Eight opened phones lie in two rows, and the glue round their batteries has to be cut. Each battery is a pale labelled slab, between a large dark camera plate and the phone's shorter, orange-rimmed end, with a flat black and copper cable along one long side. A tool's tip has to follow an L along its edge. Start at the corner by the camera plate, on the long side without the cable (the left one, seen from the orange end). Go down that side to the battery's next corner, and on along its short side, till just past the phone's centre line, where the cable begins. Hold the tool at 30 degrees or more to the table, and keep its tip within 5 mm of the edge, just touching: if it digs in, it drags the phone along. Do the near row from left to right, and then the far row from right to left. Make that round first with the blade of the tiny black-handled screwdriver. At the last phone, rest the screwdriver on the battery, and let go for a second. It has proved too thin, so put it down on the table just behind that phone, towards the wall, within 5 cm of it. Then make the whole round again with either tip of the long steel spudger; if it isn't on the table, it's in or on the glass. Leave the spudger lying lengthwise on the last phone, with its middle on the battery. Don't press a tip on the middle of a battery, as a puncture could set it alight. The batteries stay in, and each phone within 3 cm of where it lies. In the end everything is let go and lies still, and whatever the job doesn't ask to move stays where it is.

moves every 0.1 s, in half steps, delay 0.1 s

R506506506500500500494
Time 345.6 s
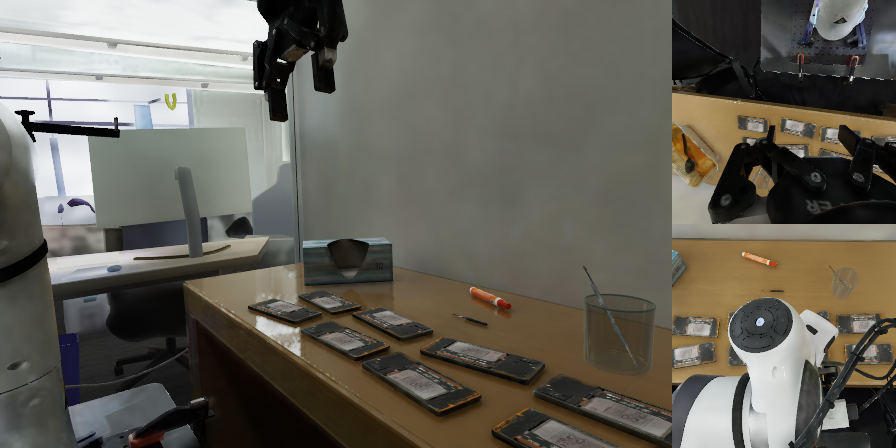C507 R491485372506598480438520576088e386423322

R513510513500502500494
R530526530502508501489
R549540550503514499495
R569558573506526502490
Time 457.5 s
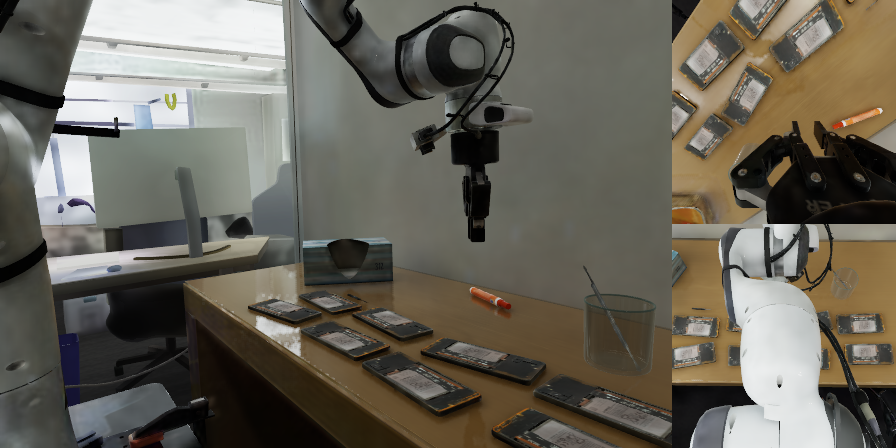C507 R559529430501600500527500596029e461428368

R558504460502578504500
R560508461502574504500
R563512460502572504500
R564514459501568503500
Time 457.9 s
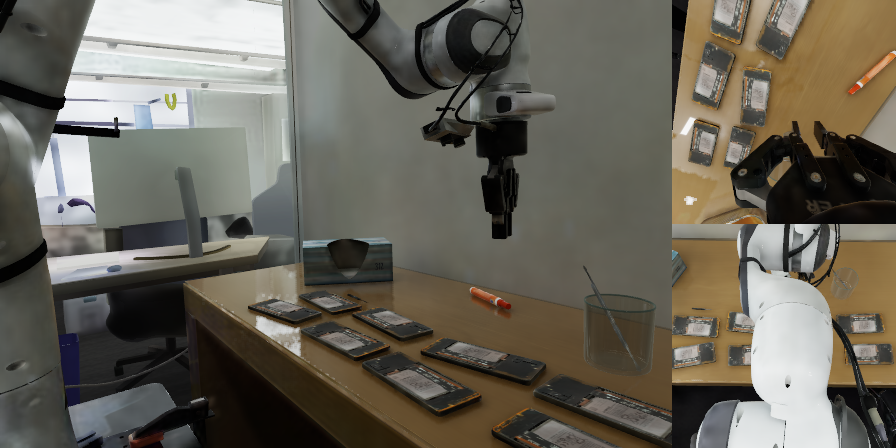C507 R567527421501600500562500578029e463428367

R564516459501566503500
R566518460502562504500
R566520460503558502500
R567522458503552502500
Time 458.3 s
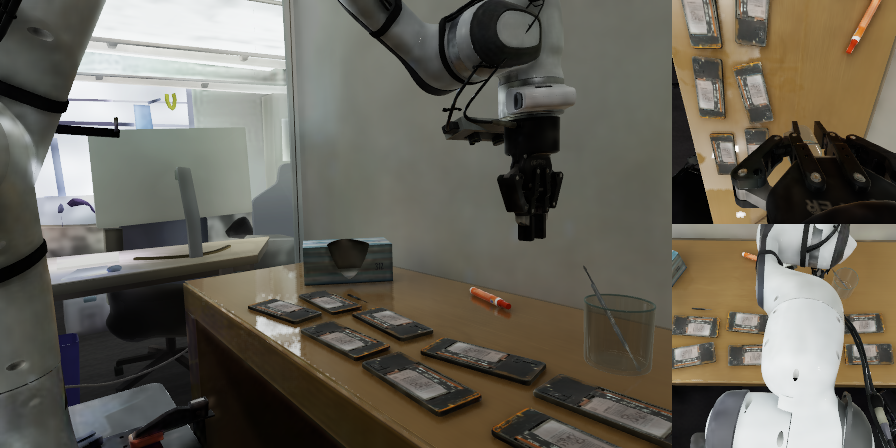C507 R575527412501600499585499553029e467431367

R568524457502546504500
R568528457502540504500
R568530457502536504500
R567538458501530503500
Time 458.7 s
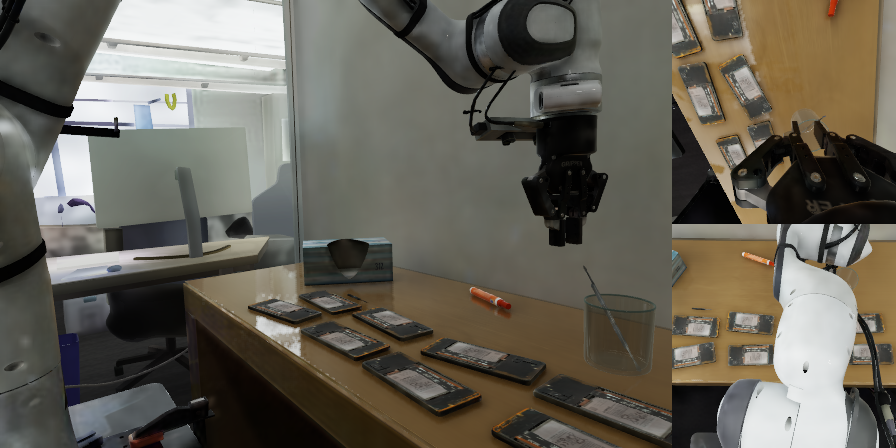C507 R583528403501600499595499532029e471434367

R566544460501524503500
R555552472502516504500
R547556481503510502500
R533550494503506502500
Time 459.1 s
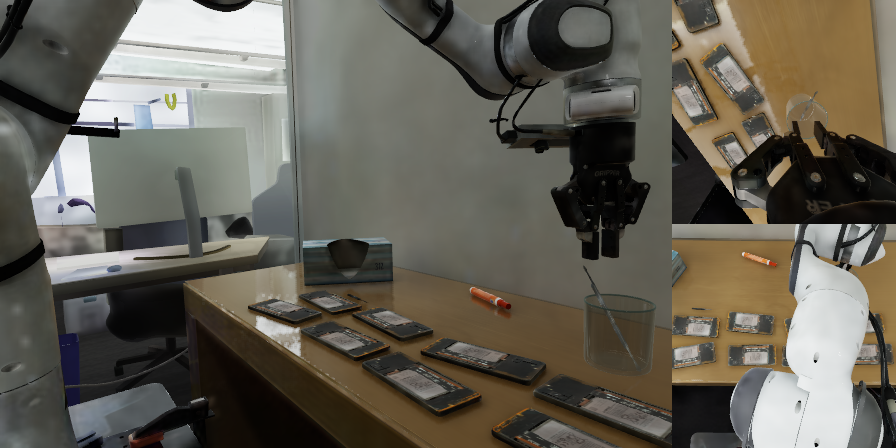C507 R589533396501600499597500522029e476438367

R528542502
R523530508
R521522512
R519518511
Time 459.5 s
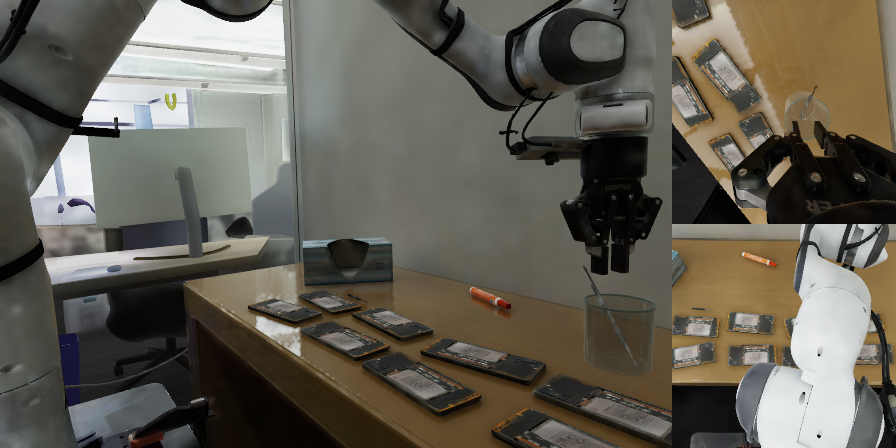C507 R590536395500600499598501521029e478440367

R518518510
R518518510
R517516507
R514514505
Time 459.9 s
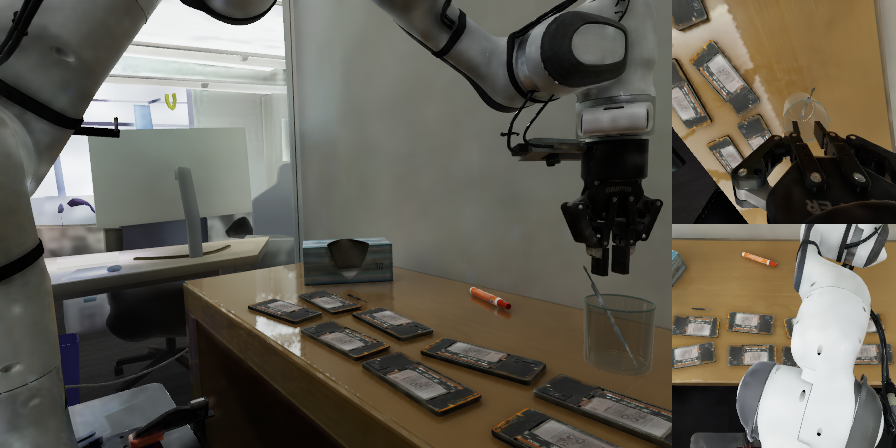C507 R592538396499600500598501520029e479442367

R511508502
R506502502
hold
R500496500
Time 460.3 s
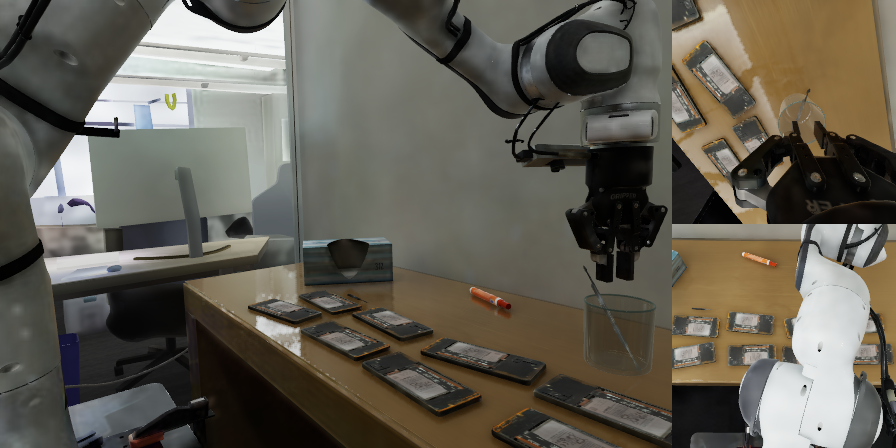C507 R593539397500600500598500520029e480443367

R497496501
R496498499
R496498499
R496498499
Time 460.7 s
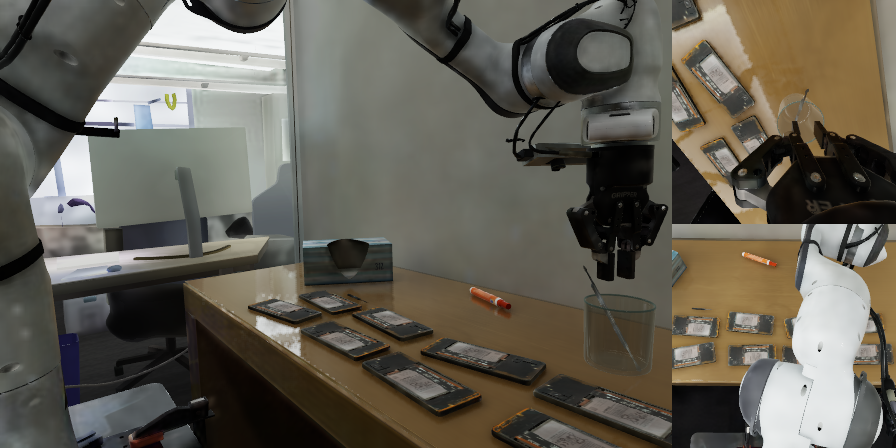C507 R593539397500600500598500521029e480443367

R496498499
R496498499
R496498499
R496498499
R496504499
R496508499
R494518498
R495526497
R495532497500498500492
R495536497500498500492
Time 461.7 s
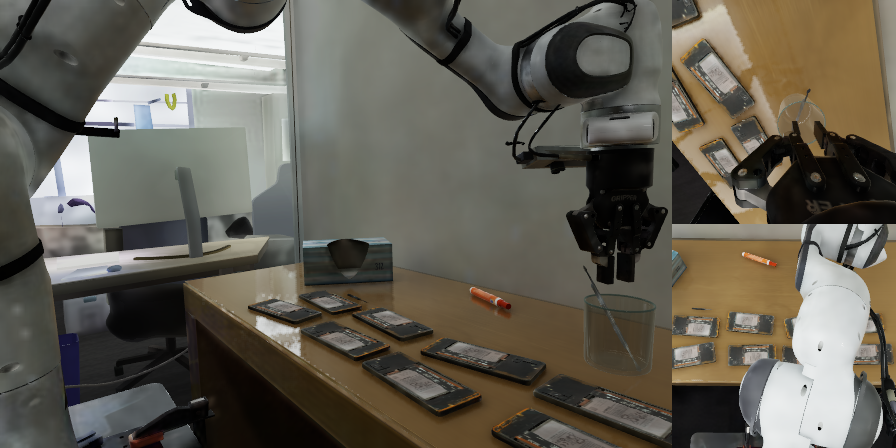C507 R593541396500600500598500521023e480443367

R497538498500500500492
R498538499
R499540502
R499540502
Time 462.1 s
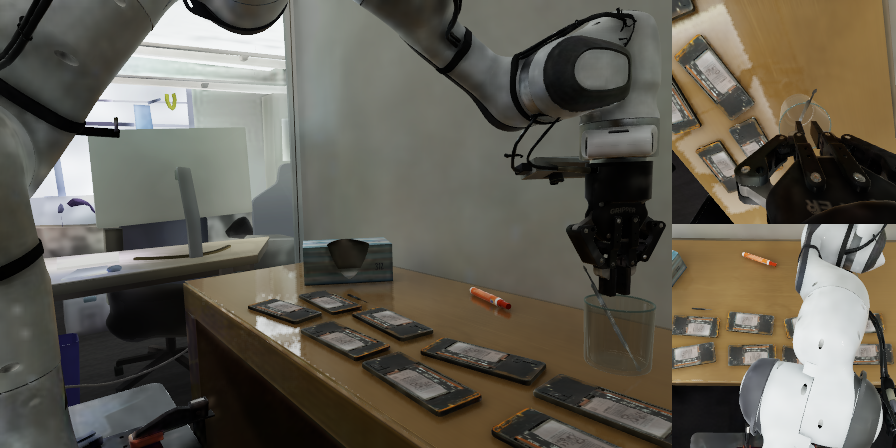C507 R592545396500600500598500521019e481444368

R501540503
R502540501
R502538501
R502538501
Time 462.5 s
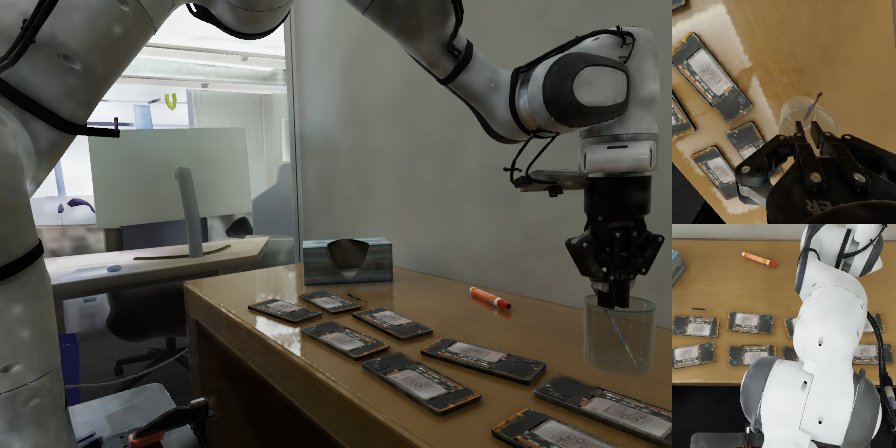C507 R592549396500600500598500521019e481445368

R502534501
R502530501
R500522500
R499516502
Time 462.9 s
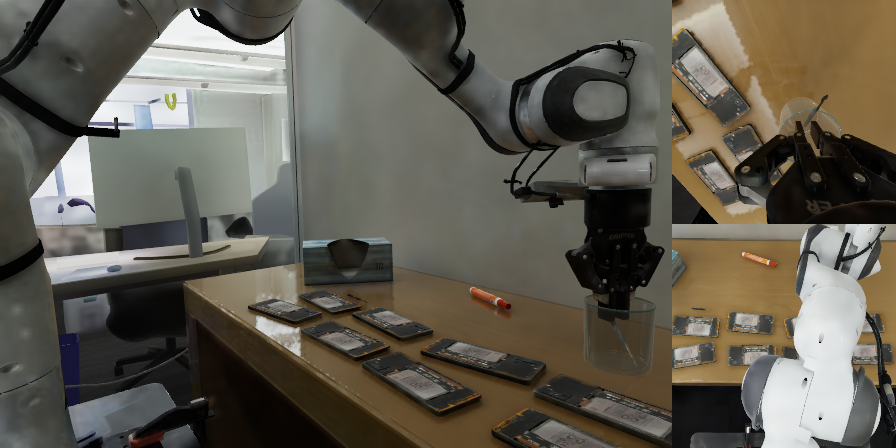C507 R592553396500600500598500521019e482446368

R499512502
R501510503
R499510502
R500508500
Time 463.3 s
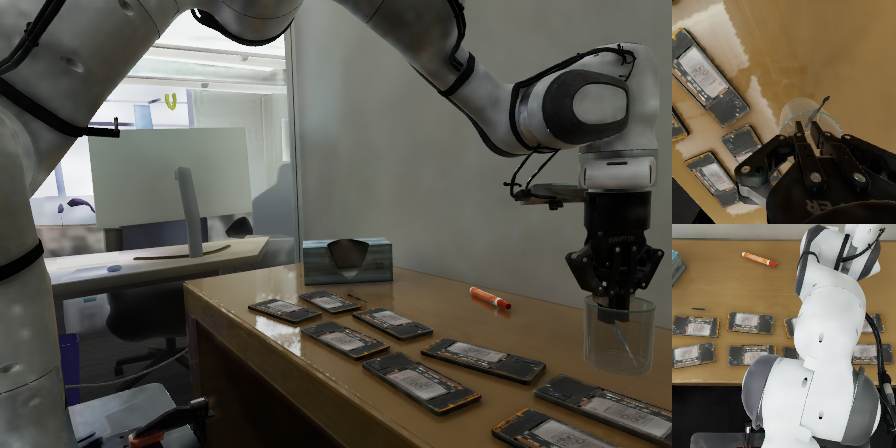C507 R592553396500600500598500521019e482447369

R500506500
hold
hold
hold
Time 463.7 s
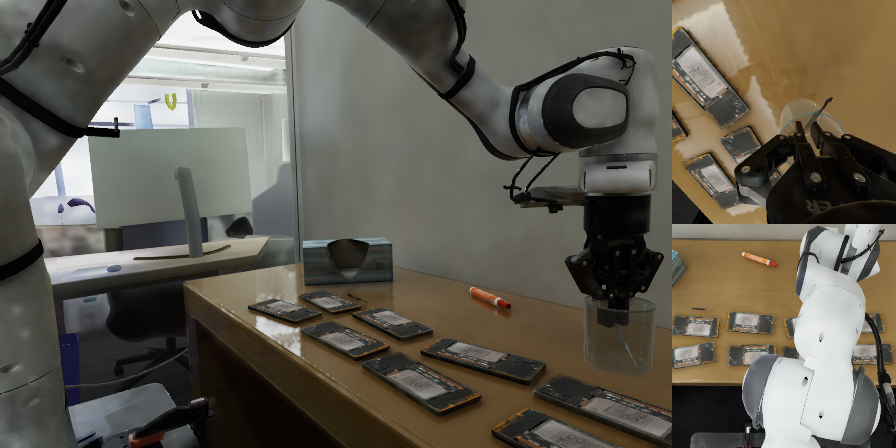C507 R592554396500600500598500521019e483447369

hold
R500500500500500500481
R500500500500500500481
R500500500500500500484
R500500500500500500493
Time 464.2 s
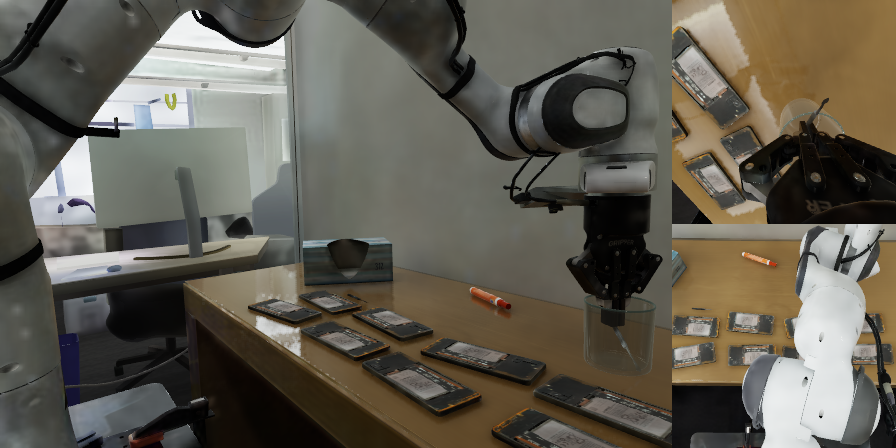C507 R592554396500600500598500521005e483447369

R500500500500500500495
R500500500500500500495
R500500500500500500495
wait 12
R502494501
R501488503
R501474503
R499460504
R498438506
R494424508
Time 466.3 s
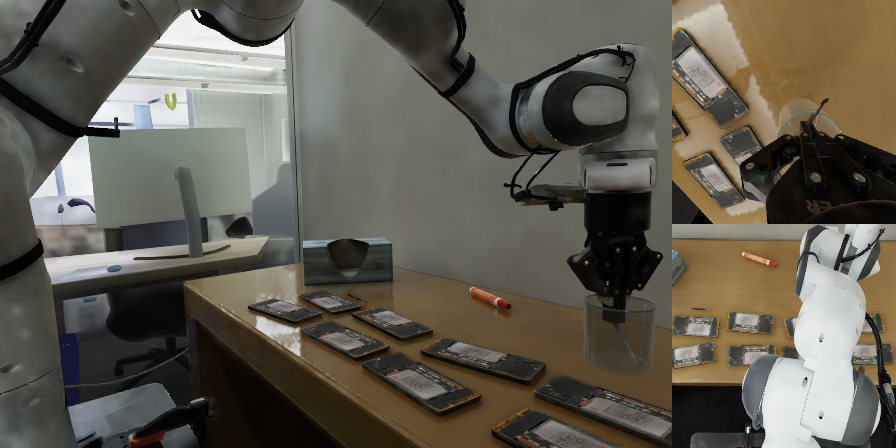C507 R594550397502600501598498521005e482446368

R488408514
R483398518497500505495
R481392521496500507495
R481390521496500507495
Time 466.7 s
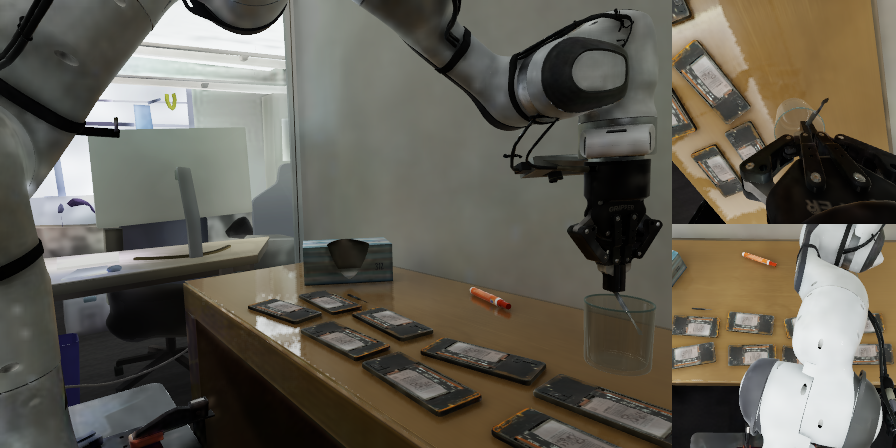C507 R593539399502600503597497522005e480443368

R484416513494500506495
R487444505492498504495
R484466502492490504495
R482474502492482504495
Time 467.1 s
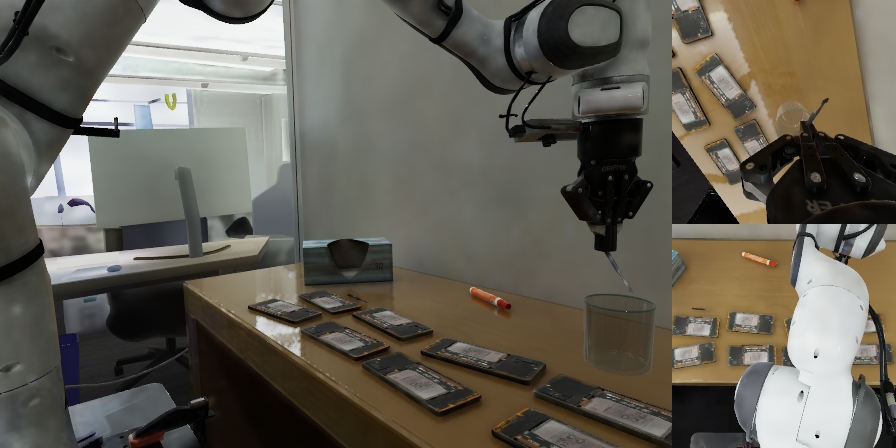C507 R593529403502600503597497525005e478441367

R474478509492472504495
R467478516491464503495
R461482522491456503495
R455488523491448503495
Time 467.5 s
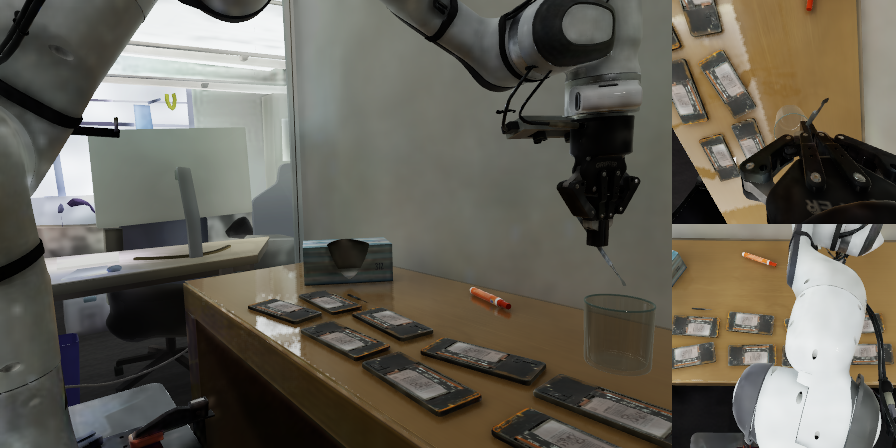C507 R591528408502600504590497543005e477440368

R451494522491440503495
R451498520492436502495
R453502519492430502495
R456502519493424500495
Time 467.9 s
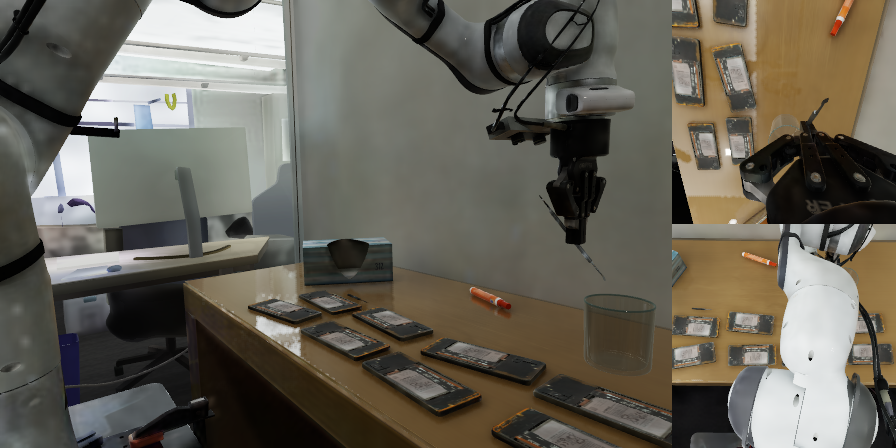C507 R585529414499600503570498571005e475439369

R461506519494420498495
R463508519495416497495
R466508518495412497495
R466508518493408496495
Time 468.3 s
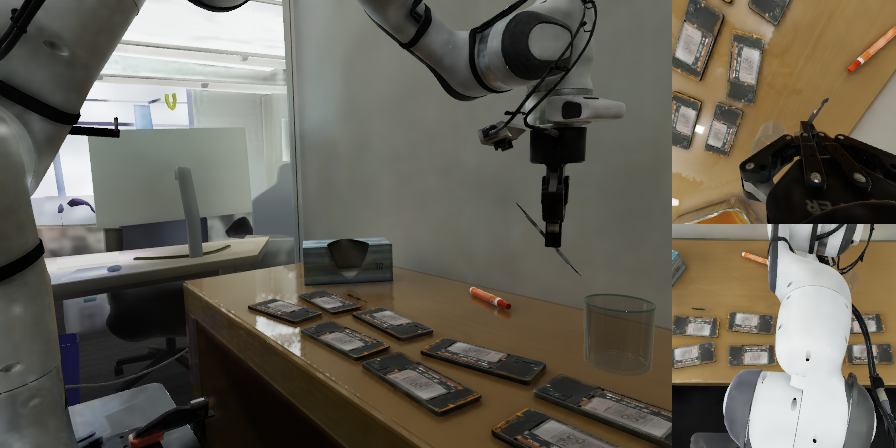C507 R581531419499600503539498592005e474438369

R466510518493404496495
R465510520495402497495
R464512517495400497495
R467512516495400497495
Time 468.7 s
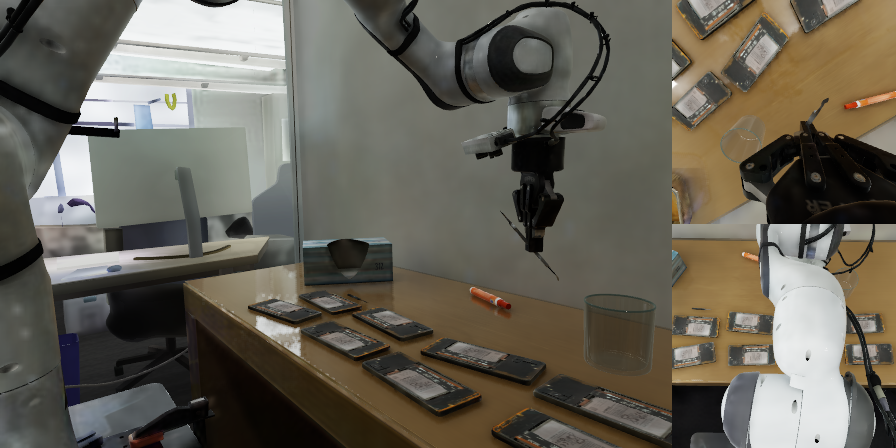C507 R576534425498600503489497599005e474438369

R466512515494400494495
R467512516494398494495
R466512515501398488495
R467512516506400485495
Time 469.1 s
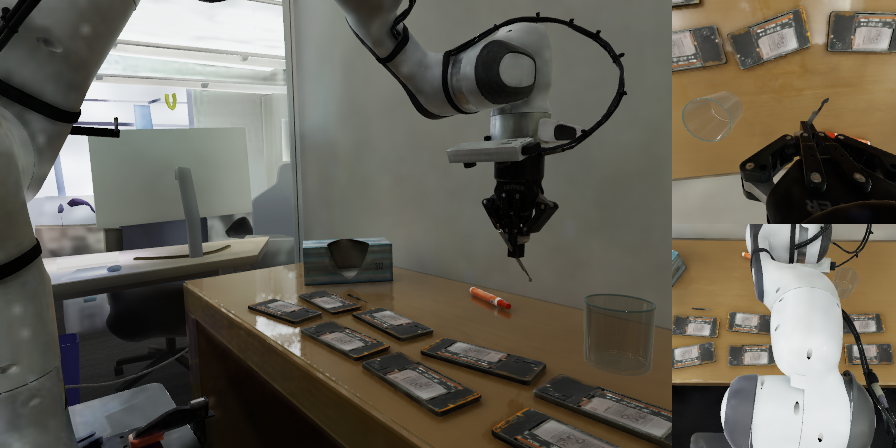C507 R572537431499600503440497580005e473437368

R465512513518402476495
R462510510529402471495
R456510509540406474495
R452510506545408477495
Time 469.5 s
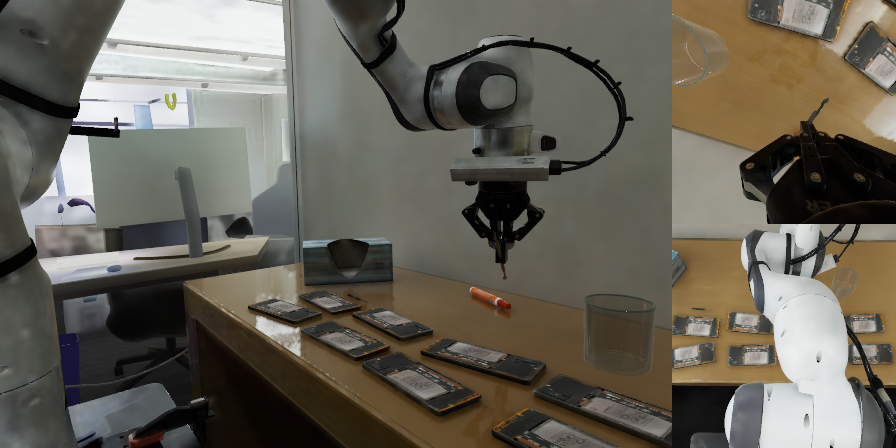C507 R568540438505598521408496540005e473434362

R453510505546412483495
R456512509547414488495
R459514514545420494495
R464518524544424499495
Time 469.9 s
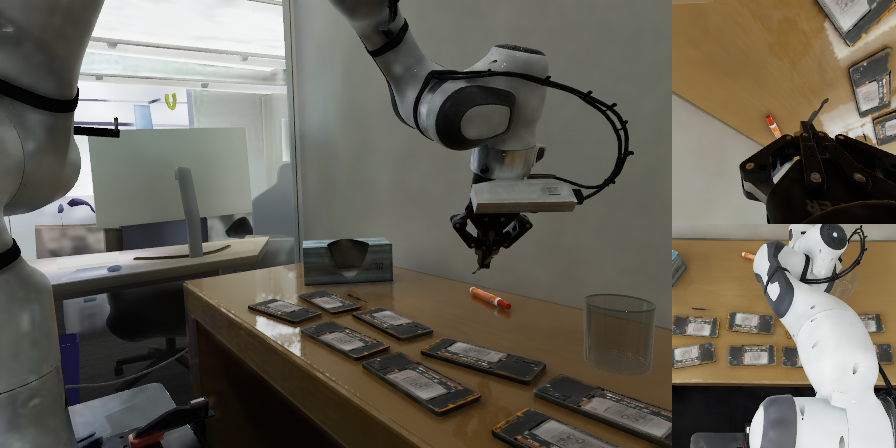C507 R561542440494588547400499490005e475434352

R465524530542428506495
R468524536540430512495
R476522539538436516495
R482520541537442517495
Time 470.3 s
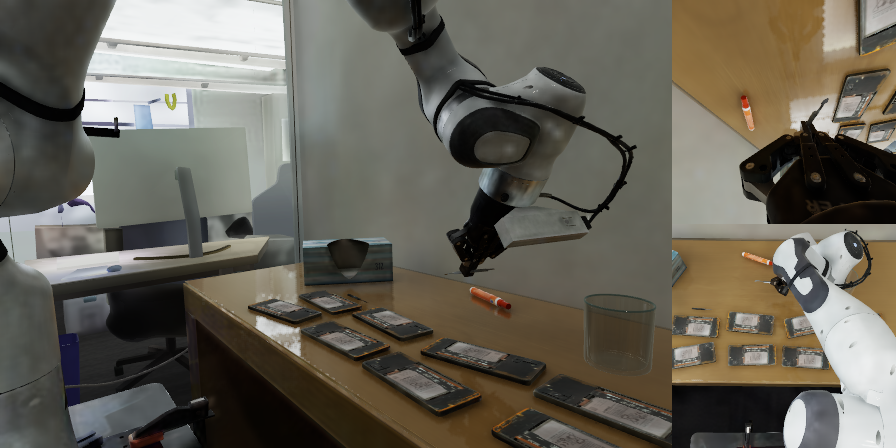C507 R554546443476579556408500460005e482441346

R484524538531450518495
R486528534525456517495
R488532528517464514495
R488536525512470511495
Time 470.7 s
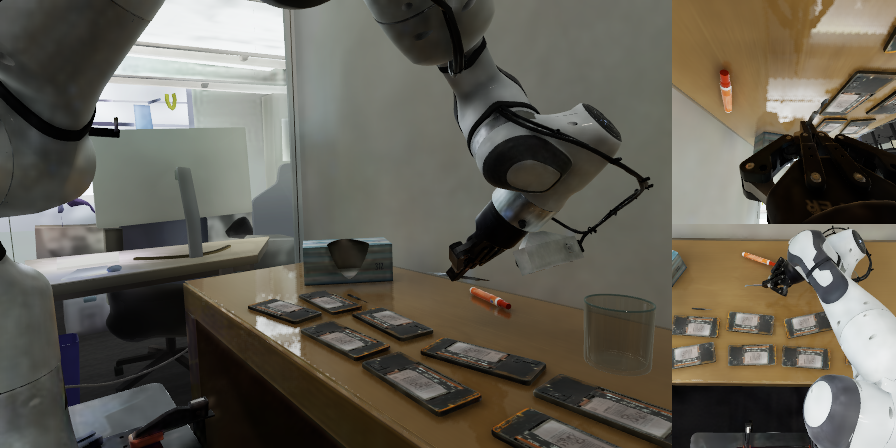C507 R550549448456567560420501440005e491453345

R488540525506480506495
R484540523501486506495
R484542520498490503495
R484544516496492502495
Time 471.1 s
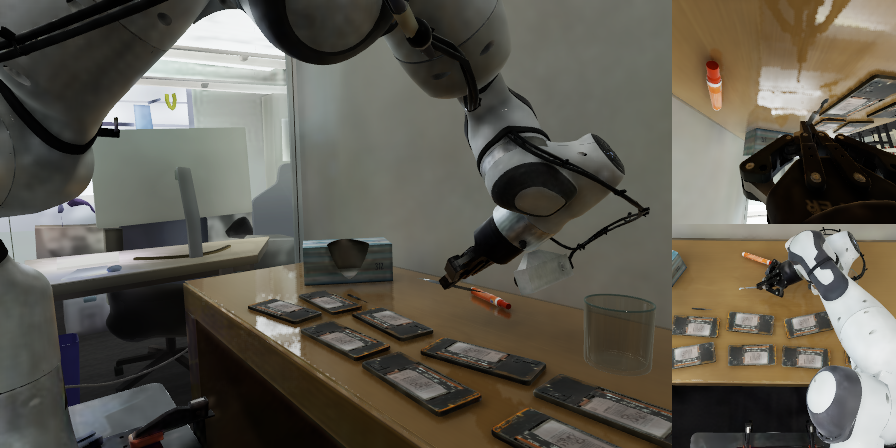C507 R547554453451564560423501436005e494459346

R491544510496494499495
R497546505494494498495
R504540501494496498495
R508536498495496497495
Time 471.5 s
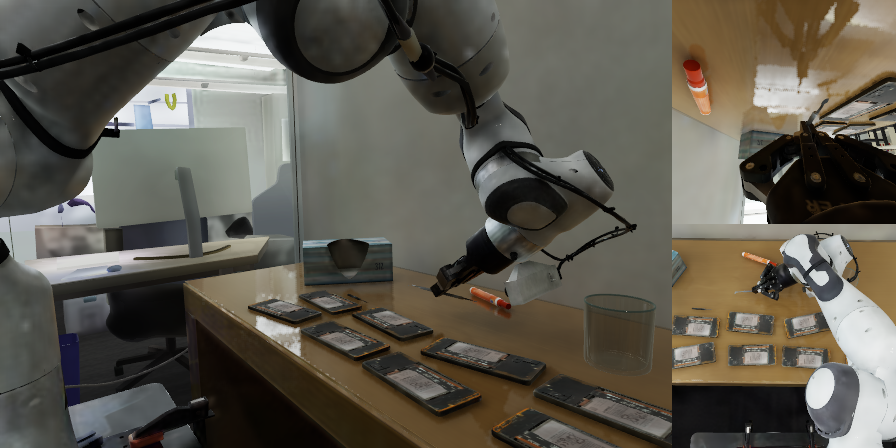C507 R545558455449563559424500435005e495461348

R512534496493498496495
R511534495493498496495
R511532495493498496495
R509534494492496497495
